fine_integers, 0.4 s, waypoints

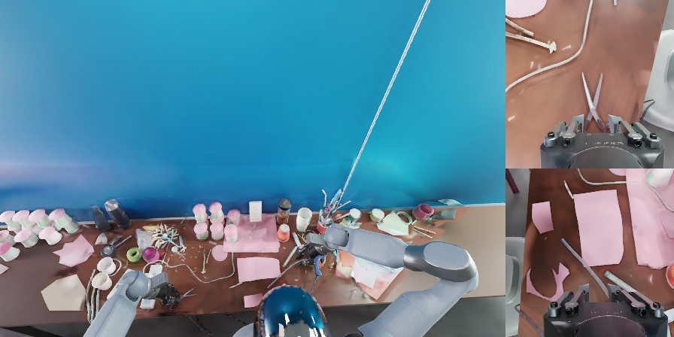R 402 -162 125, 4 42 -91, 100 -8 1, 26. L 308 398 35, 11 -33 -94, -95 -31 0, 36. Camera -43 72 1250, 69 -4 -72, -5 -100 0
40227,-16239,12536,-20664,-19144,-4640,2627,30798,39796,3505,23533,-17012,4179,3630

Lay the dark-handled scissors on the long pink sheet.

40196,-16249,12526,-20659,-19144,-4641,2750,30983,39820,3215,23530,-17029,4169,3614
